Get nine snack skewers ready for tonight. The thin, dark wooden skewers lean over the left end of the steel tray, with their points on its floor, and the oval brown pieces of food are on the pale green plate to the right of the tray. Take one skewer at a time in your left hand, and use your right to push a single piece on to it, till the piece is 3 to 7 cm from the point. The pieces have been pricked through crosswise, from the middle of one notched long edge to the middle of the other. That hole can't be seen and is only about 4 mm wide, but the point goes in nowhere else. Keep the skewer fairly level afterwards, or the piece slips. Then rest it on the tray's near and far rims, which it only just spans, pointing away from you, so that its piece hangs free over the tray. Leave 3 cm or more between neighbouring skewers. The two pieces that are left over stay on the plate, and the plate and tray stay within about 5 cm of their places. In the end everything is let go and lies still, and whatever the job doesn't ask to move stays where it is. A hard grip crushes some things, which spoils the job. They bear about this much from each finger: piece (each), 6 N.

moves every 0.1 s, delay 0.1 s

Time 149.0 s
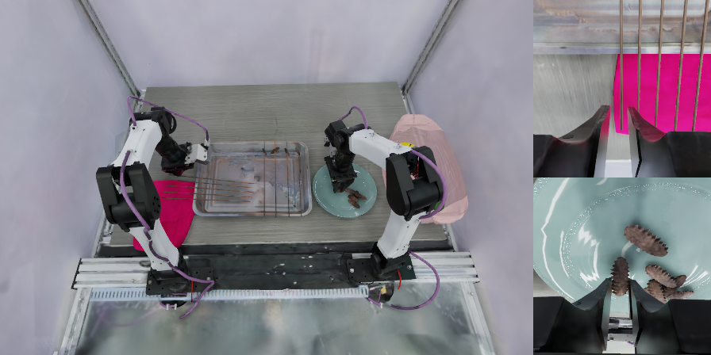C561 R555733365500600499599500514018 L423717374528596499501498400017

R498506502
R498506501
R498506501
R498505501
R499503501
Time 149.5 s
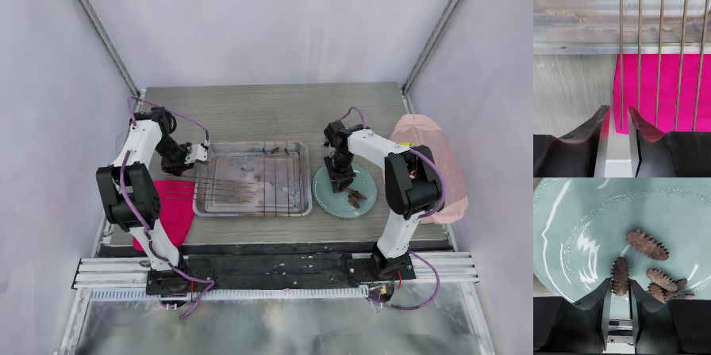C561 R555734365501600499599500515018 L423717374528596499501498400017

hold
hold
hold
R499500501501500501513
R499500501501500501513
R500500501500500501511
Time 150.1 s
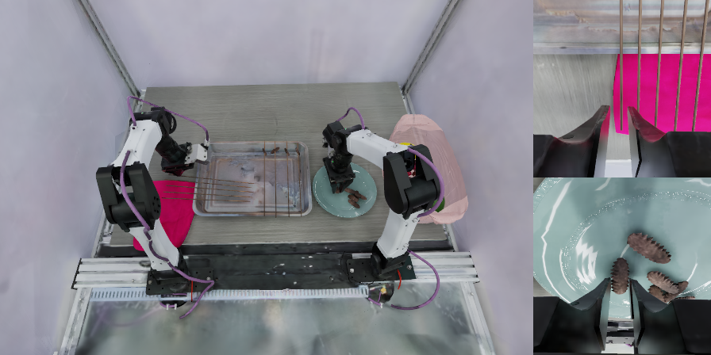C561 R554734366501600499599499516025 L423717374528596499501498400017

hold
hold
R500499498
R500493498
R500486498499499500500
R500481499499494500500
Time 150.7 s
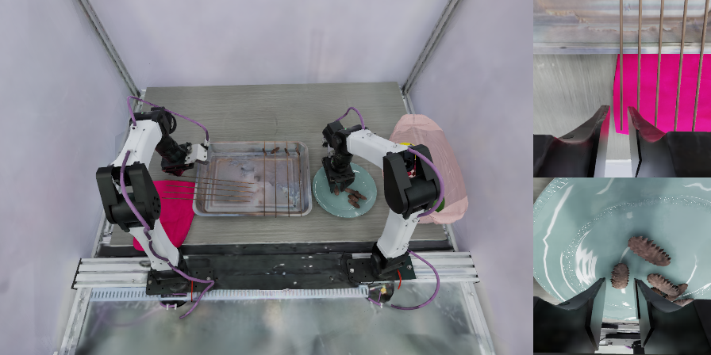C561 R554734366501600500599499516031 L423717374528596499501498400017

R500477501500490500500
R498477504502483501500
R497479504503477502500
R497481503503473502500
R497481504503471502500
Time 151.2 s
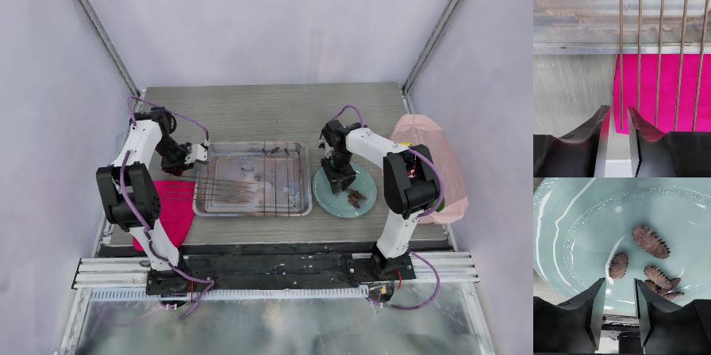C561 R555732365502600497595499531031 L423717374528596499501498400017

R497480506504471502500
R497479507504470503500
R496479508504470503500
R496480508504470503500
R495481507505470503530
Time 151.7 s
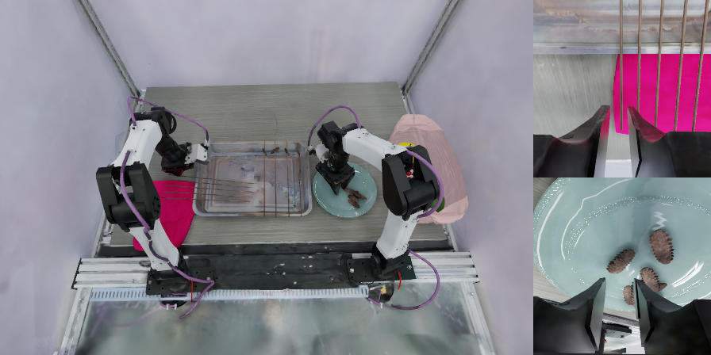C561 R555731364502600496579501561031 L423717374528596499501498400017

R495482507505470503530
R495483506505470503521
R496485505504470502500
R496487504503470502500
R496489502503470502500
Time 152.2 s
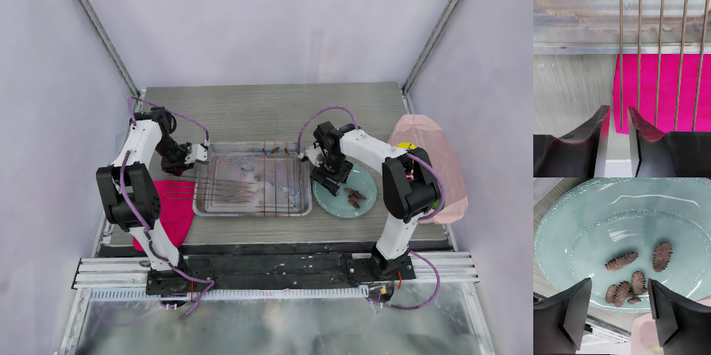C561 R554729366501600498553501585061 L423717374528596499501498400017

R497489501502470502500
R497490500502471502500
R497491500502470502500
R497492499502470502500
R496492499502470502500
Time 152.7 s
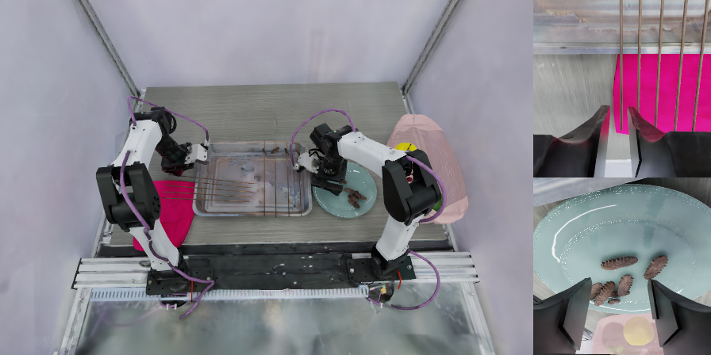C561 R553729366501600498522501598061 L423717374528596499501498400017

R496491500502470502500
R496491500502474502500
R496492500502477502500
R497492500502484502500
R497492500502490502500
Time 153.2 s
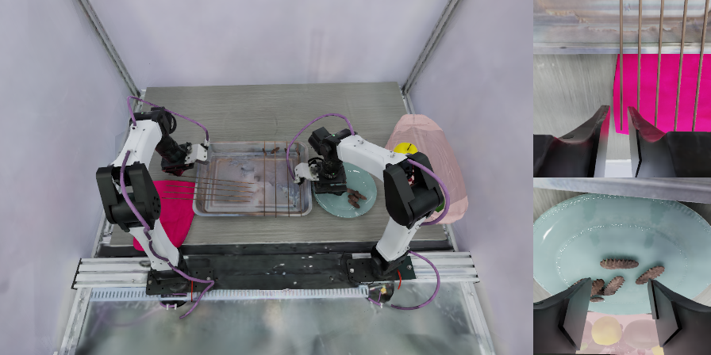C561 R553729366502600498491502600061 L423717374528596499501498400017

R497492500503495502500
R498492500503497502500
R498492500503498502500
R498491500502499502500
R498492500502499502500
